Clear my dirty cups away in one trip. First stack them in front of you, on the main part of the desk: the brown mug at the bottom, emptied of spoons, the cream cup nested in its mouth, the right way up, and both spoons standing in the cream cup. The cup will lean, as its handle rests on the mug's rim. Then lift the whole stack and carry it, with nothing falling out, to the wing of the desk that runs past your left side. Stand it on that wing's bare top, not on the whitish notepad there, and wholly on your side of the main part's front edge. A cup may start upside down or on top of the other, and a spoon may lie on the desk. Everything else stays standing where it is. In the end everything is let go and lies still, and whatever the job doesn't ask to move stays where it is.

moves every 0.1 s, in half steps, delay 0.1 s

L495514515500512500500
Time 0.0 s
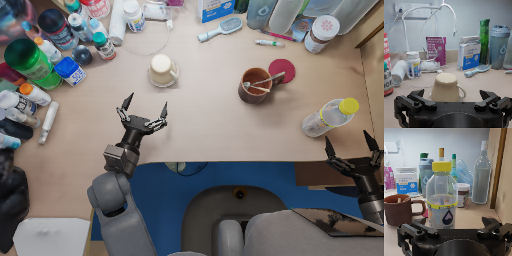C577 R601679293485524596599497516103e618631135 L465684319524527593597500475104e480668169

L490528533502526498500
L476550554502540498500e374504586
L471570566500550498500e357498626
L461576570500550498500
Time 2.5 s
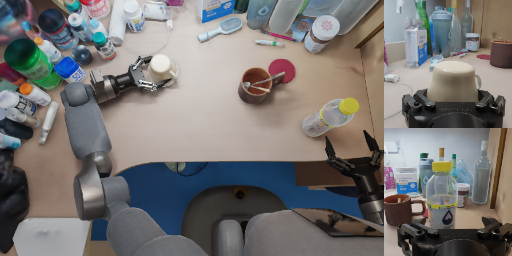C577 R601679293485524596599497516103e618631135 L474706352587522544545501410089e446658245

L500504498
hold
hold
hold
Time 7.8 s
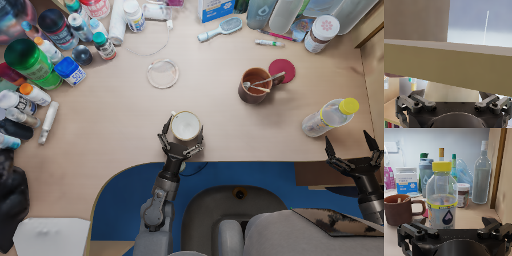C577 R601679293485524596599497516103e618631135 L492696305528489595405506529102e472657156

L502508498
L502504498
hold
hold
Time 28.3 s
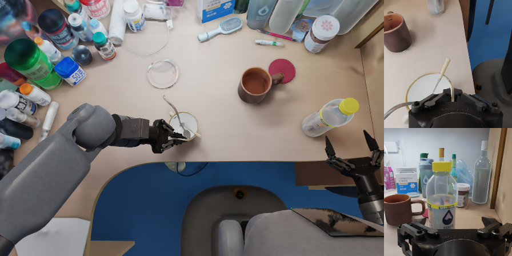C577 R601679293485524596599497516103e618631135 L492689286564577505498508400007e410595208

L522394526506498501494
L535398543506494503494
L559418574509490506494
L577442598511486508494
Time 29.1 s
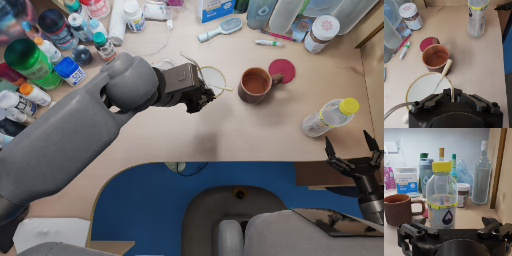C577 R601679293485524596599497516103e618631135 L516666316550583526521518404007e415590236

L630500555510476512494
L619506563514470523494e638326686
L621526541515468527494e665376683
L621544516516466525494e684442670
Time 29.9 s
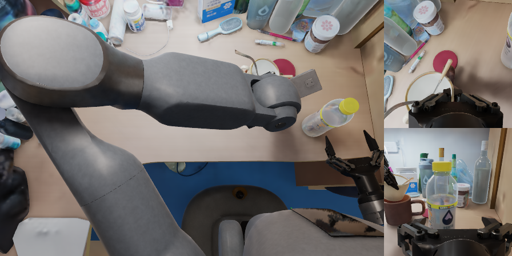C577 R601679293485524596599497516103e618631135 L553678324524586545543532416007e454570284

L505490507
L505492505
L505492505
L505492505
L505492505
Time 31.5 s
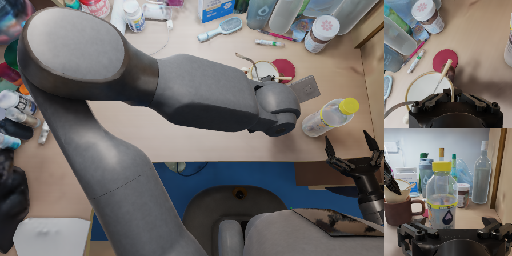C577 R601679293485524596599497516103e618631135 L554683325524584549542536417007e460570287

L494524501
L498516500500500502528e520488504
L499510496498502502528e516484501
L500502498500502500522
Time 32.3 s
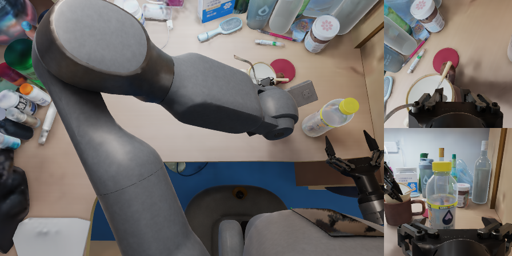C577 R601679293485524596599497516103e618631135 L554686325523583550542538417033e465567288

L499504496
hold
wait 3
L493476484
L487450469
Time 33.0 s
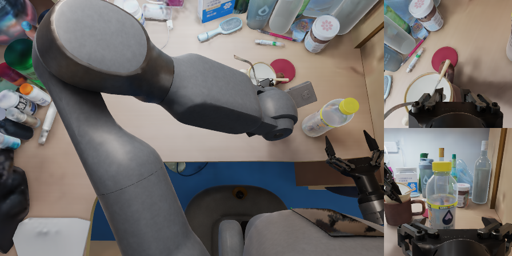C577 R601679293485524596599497516103e618631135 L553686323523584549542537417033e463566287

L483418468506486487516e463450461
L479404472511474474516e442464451
L479442482513466464532
L483482495514458456524
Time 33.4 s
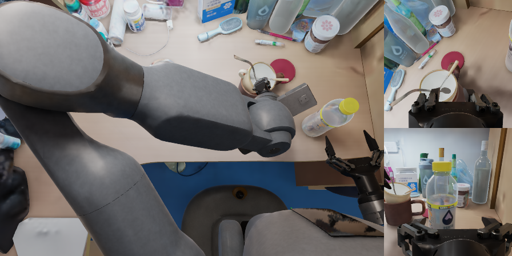C577 R601679293485524596599497516103e618631135 L549669320527575560562534429054e455565282

L481524492512456456534
L479542492512456456523
L477574492510456455525e501650529
L477596494510456457515e510670522
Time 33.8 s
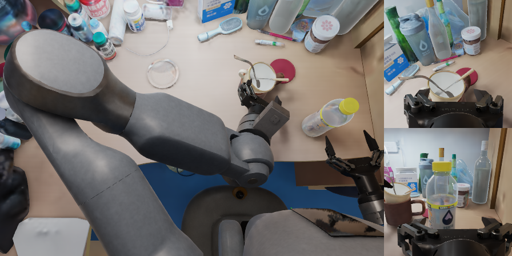C577 R601679293485524596599497516103e618631135 L545675321528557577589514457091e451584284

L478596496505466471512
L488578500504478480506
L493538505502488490500e494562487
L494516501e486530487
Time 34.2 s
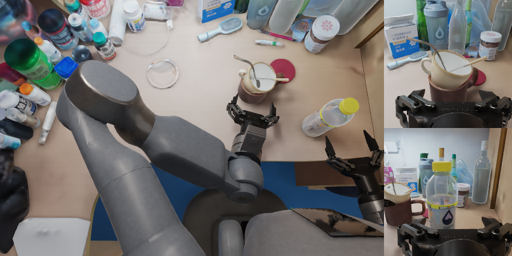C577 R601679293485524596599497516103e618631135 L542690320523550583597500474102e452606286

L497500504
L499500504
L499500504
L499498504
hold
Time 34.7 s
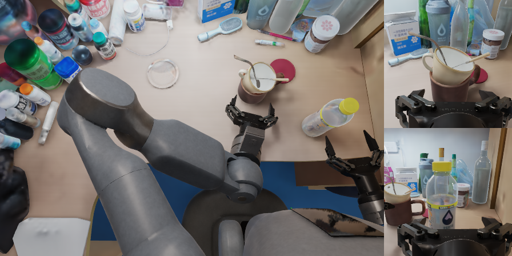C577 R601679293485524596599497516103e618631135 L542690320522550584597500475102e451609285

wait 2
L505514525
L509528550
L510534565e494526491
L511536563e494534489
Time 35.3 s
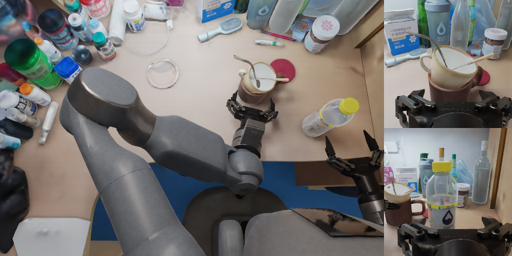C577 R601679293485524596599497516103e618631135 L545694328523550584597499474102e452611285

L506536554
L509530550
L507516528500502500460
L500506510502502500460
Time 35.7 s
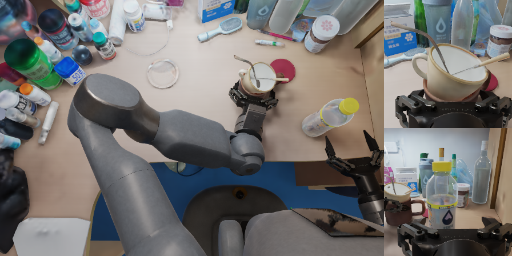C577 R601679293485524596599497516103e618631135 L546699337523550584597499474093e453615285

L498502500500500500460
L498502500500500500460
L498502498500500502460
hold
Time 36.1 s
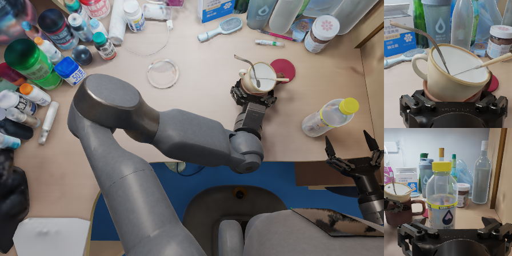C577 R601679293485524596599497516103e618631135 L546699337523550584597499474094e453615285

hold
hold
hold
L498472500
L498444500
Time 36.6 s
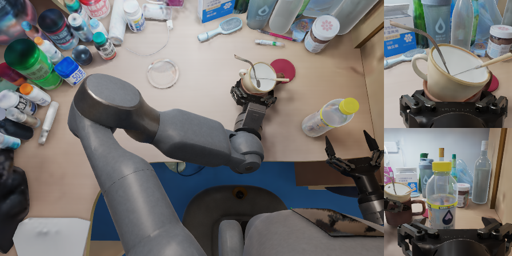C577 R601679293485524596599497516103e618631135 L545699337522551583597501474094e451613283

L478432486
L461432470505506495490e424470451
L430464452501506496490e402478425
L423482445501506494490
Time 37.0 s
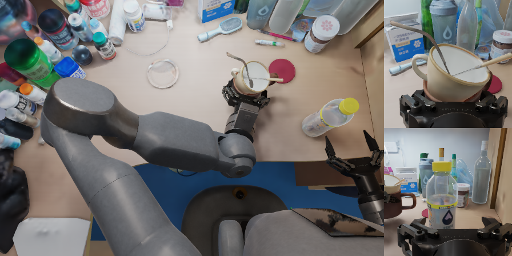C577 R601679293485524596599497516103e618631135 L534690331523551583596501473094e439607275

L420488440501508496490
L419484444503506496490
L418482446503506496490e413476364
L420484447503506496490e420476341
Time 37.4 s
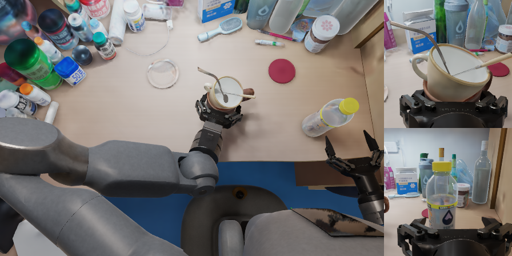C577 R601679293485524596599497516103e618631135 L516690319528551582595501468094e421601251

L415488445501504496490
L417490444501506496490
L414484449504504499490
L413484453504504499490
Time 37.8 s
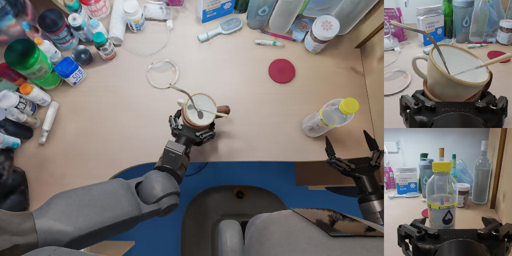C577 R601679293485524596599497516103e618631135 L496691306531552580593500464094e411595214

L413486453502504498490
L406486458504504499490
L404486456506504499490e537452389
L402488455504504501490e534446425
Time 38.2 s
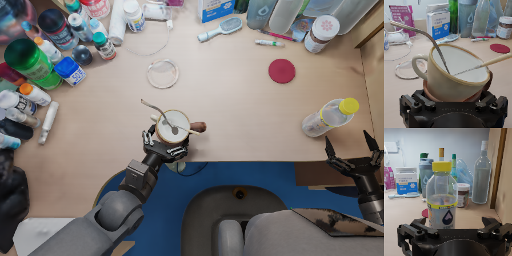C577 R601679293485524596599497516103e618631135 L478690294535551579592499460094e416589181

L403492452502506500490
L401492451504504501490
L401492453504504503490
L401492451504504503490e518466479
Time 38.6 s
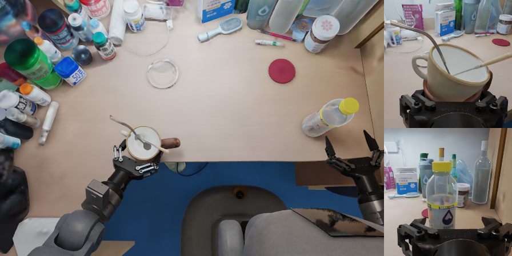C577 R601679293485524596599497516103e618631135 L459690282538551577590498456094e422580169

L401490453504506501490e512472488
L400496449502506502490
L395494452504504503490
L397494450504504503490
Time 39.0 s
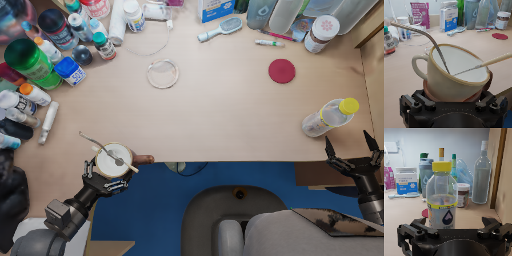C577 R601679293485524596599497516103e618631135 L440690271542551575588498453094e425577166

L397494450504504503490
L396496448504504503490e508530477
L395496450504506503490e509544475
L393494452
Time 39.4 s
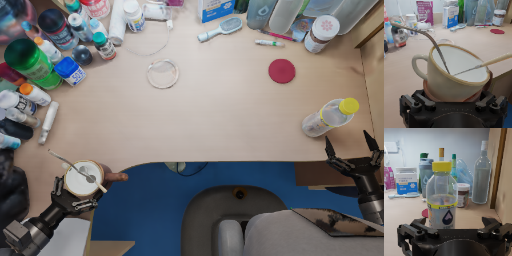C577 R601679293485524596599497516103e618631135 L422690259546550573586497449094e425580164

L395498454503504505490
L401506453501506504490
L431522475e499568494
L461538491e507574483
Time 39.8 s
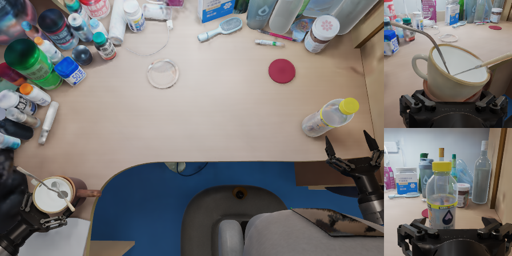C577 R601679293485524596599497516103e618631135 L404693249547552571584498446094e424588164

L487518506506498501490
L494500511
L499494508
L499492506
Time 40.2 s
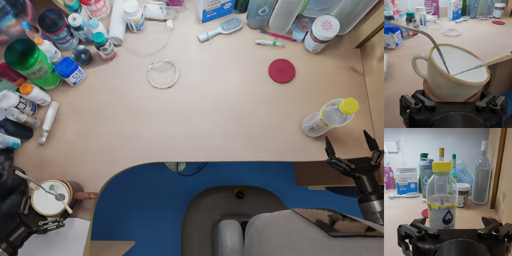C577 R601679293485524596599497516103e618631135 L403696249546551573585499447094e425595163

L499492506
L499492508
L499494506
L499496504
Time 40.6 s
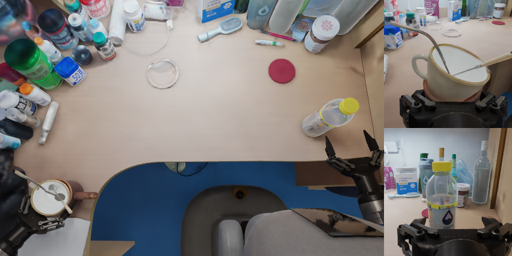C577 R601679293485524596599497516103e618631135 L403696249546550573585500447094e425595162

hold
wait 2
L500510502
L500520502
L500520500e510540488
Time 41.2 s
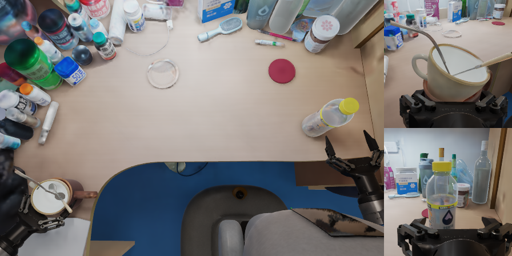C577 R601679293485524596599497516103e618631135 L403697250546550573584500446094e425597162

L500514498e518544479
L498504502
L497500504
hold
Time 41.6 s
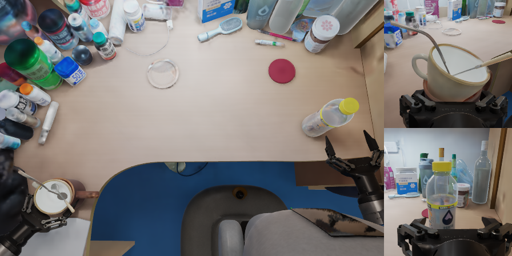C577 R601679293485524596599497516103e618631135 L403699250546550573584500446094e427601160

hold
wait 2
L500502500500500498514
L500502500500500498510
L500502500500500500508
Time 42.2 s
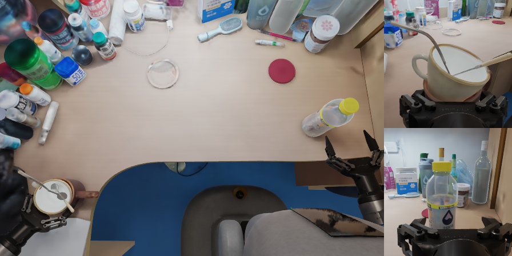C577 R601679293485524596599497516103e618631135 L403698250547549574585500447099e427602160

L501504494
L503504494
L503502496
L503502496
L488488477
L475474459
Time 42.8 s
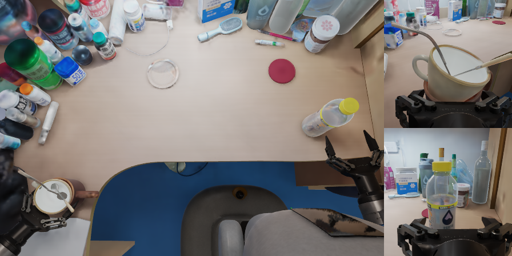C577 R601679293485524596599497516103e618631135 L403698249548549573584499446102e427602160

L454462439
L450456430e519504477
L454464439e516508481
L461470456
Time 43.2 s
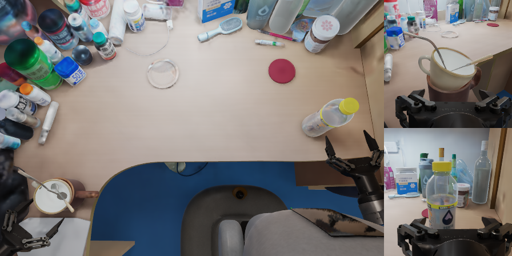C577 R601679293485524596599497516103e618631135 L395690235547550573584499446102e429601157

L479484482
L489496494
hold
hold
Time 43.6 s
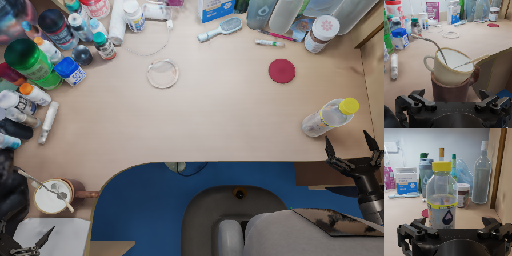C577 R601679293485524596599497516103e618631135 L393688233547549573584500446102e430601156

hold
hold
hold
hold
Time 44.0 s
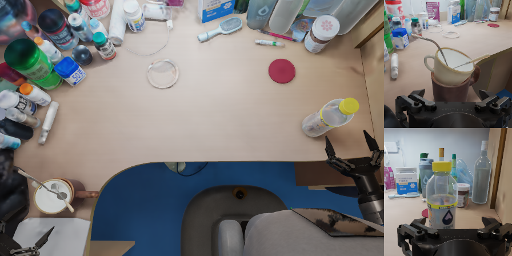C577 R601679293485524596599497516103e618631135 L393688233547549573584500446102e430601156

hold
hold
hold
hold
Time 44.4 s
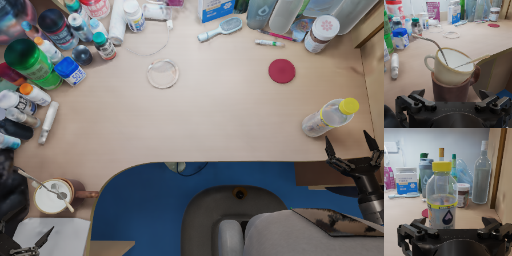C577 R601679293485524596599497516103e618631135 L393688233547549573584500446102e430601156

hold
hold
hold
hold
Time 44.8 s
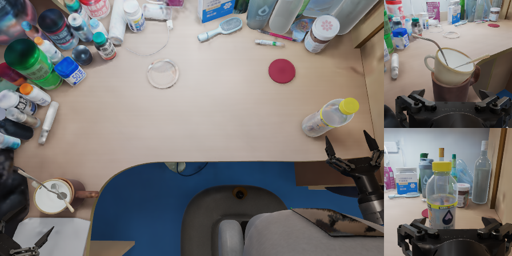C577 R601679293485524596599497516103e618631135 L393688233547549573584500446102e430601156

done
